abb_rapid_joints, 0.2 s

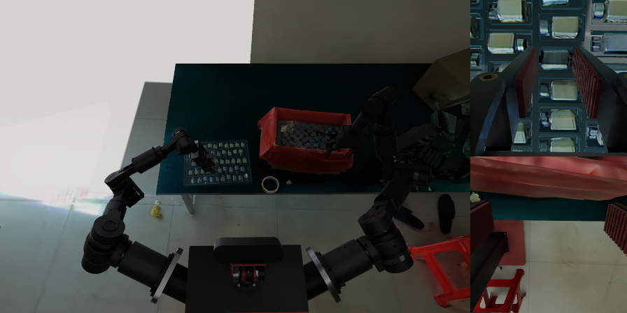R joints -59 40 116 -105 73 142 37, 452 -437 240, 2 0 -100, -1 -100 0, 86. L joints 32 72 -51 -79 -64 85 23, 498 140 35, 2 -32 -95, -100 -7 0, 32. Camera -127 37 1301, 48 -1 -88, -1 -100 1
T_ROB_R: MoveAbsJ [-58.9,40.3,116.0,-104.5,72.6,141.8,37.0], vmax, fine, tool0;
T_ROB_R: g_MoveTo 85.6;
T_ROB_L: MoveAbsJ [32.1,71.7,-50.7,-78.7,-63.6,84.7,23.0], vmax, fine, tool0;
T_ROB_L: g_MoveTo 31.5;

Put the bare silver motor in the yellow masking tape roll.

T_ROB_L: MoveAbsJ [32.1,71.8,-50.6,-78.3,-63.5,84.5,23.0], vmax, fine, tool0;
T_ROB_L: g_MoveTo 32.3;
